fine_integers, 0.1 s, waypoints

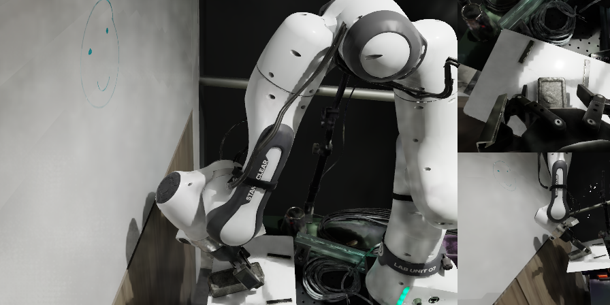R 335 8 82, -49 -18 -85, -38 92 3, 88. Camera 311 770 976, 9 -80 -59, -99 -11 0
33496,783,8183,5117,-25417,1086,8780

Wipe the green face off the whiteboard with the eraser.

33587,764,7785,4920,-25478,1130,8780
